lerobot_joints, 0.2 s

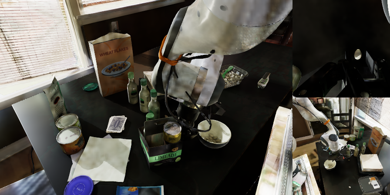R joints 69 45 -46 -144 109 143 -129, 393 79 15, 13 19 -97, -85 53 -1, 31. Camera 198 498 541, 51 -63 -59, -79 -61 -4
{"j1.pos": 68.9, "j2.pos": 45.2, "j3.pos": -46.0, "j4.pos": -144.1, "j5.pos": 108.5, "j6.pos": 142.5, "j7.pos": -129.4, "grip.pos": 36}

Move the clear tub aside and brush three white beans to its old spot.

{"j1.pos": 67.9, "j2.pos": 45.6, "j3.pos": -45.5, "j4.pos": -143.5, "j5.pos": 108.7, "j6.pos": 142.0, "j7.pos": -129.7, "grip.pos": 36}
